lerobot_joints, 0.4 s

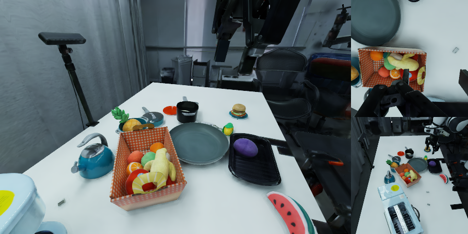R joints 5 -7 9 -122 -1 121 -20, 529 123 374, 11 0 -99, -56 82 -6, 71. Camera 534 410 427, 27 -82 -50, -95 -31 0
{"j1.pos": 4.9, "j2.pos": -7.4, "j3.pos": 8.5, "j4.pos": -122.1, "j5.pos": -0.8, "j6.pos": 121.4, "j7.pos": -20.1, "grip.pos": 81}

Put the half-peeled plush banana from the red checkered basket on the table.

{"j1.pos": 4.7, "j2.pos": 17.4, "j3.pos": 8.7, "j4.pos": -106.1, "j5.pos": -3.5, "j6.pos": 126.7, "j7.pos": -56.8, "grip.pos": 80}
